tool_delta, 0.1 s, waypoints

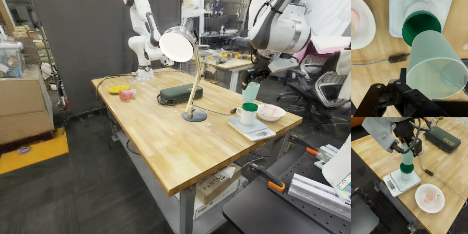R 352 286 797, -14 95 29, -90 0 -44, 76. Camera 508, -1 49 87, 100 2 0

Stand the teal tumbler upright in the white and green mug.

R509493506500501502461
